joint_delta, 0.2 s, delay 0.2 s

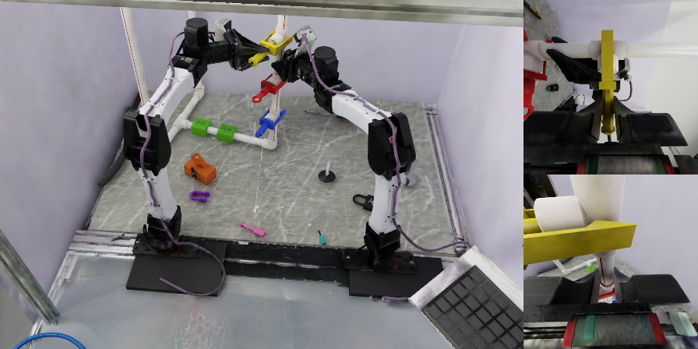R joints 31 99 85 17 -16 2, 449 18 361, 69 72 5, 73 -69 -3, 25. L joints -13 90 93 -8 52 -84, 363 54 448, 41 -91 -4, -2 -5 100, 20. Camera -740 -45 1165, 67 7 -74, 9 -100 -1

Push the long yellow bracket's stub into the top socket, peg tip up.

R500500500500500500475 L498514516499503500480
